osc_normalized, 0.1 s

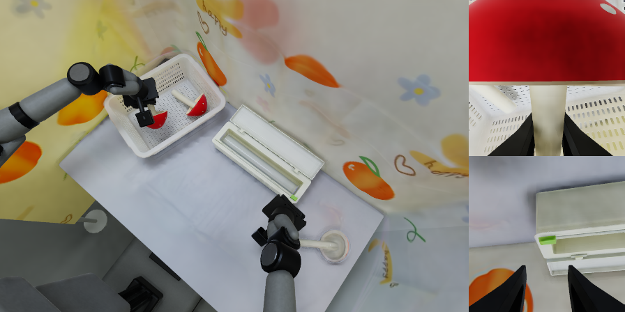R 507 -285 134, 56 -7 -82, 18 98 4, 35. L 529 266 127, 13 2 -99, -77 63 -9, 21. Camera 347 -201 897, 24 17 -96, 58 -82 0

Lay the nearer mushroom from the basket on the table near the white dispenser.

[0.017, -0.010, -0.002, -0.013, -0.006, 0.030, 0.20, -0.002, -0.010, 0.039, 0.004, 0.002, -0.009, 1.00]
